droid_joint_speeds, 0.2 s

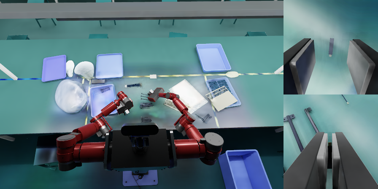R joints 151 -100 35 12 -99 33 -51, 602 -114 28, 47 52 -71, 75 -67 1, 4. L joints -124 -113 139 -59 -23 98 95, 406 114 43, -15 -9 -98, -50 87 0, 35. Camera -139 6 1376, 48 -3 -88, -4 -100 1

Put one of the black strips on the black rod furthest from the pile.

[0.01, -0.04, 0.03, -0.07, 0.03, -0.02, -0.07, 0.96, 0.00, 0.00, 0.00, 0.00, 0.00, 0.00, 0.00, 0.56]
